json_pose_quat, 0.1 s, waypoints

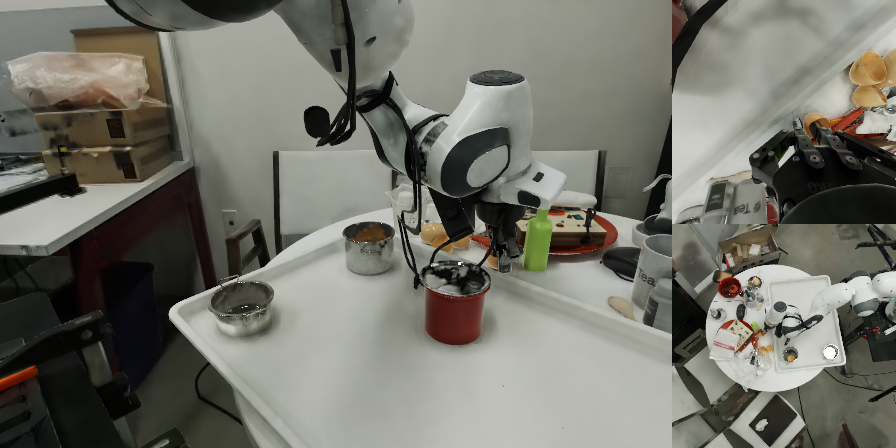R 817 -26 21, 33 7 -94, 61 75 27, 19. Camera 158 -363 403, 59 70 -39, 75 -66 -6
{"arm": {"position": [0.817, -0.026, 0.021], "rotation": [0.143, 0.344, 0.923, 0.093], "gripper": 0.019}}

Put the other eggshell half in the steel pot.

{"arm": {"position": [0.818, -0.027, 0.022], "rotation": [0.144, 0.342, 0.924, 0.092], "gripper": 0.009}}
